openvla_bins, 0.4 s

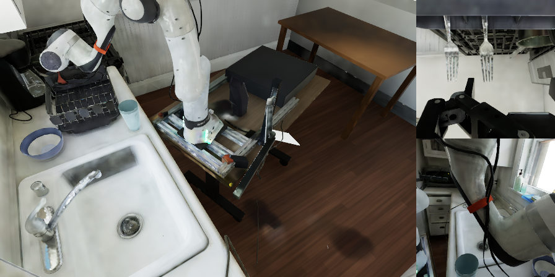R -714 -397 1184, -39 -32 86, -91 31 -29, 88. Camera 864, 0 -67 -74

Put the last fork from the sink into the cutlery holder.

128 128 128 128 128 128 255
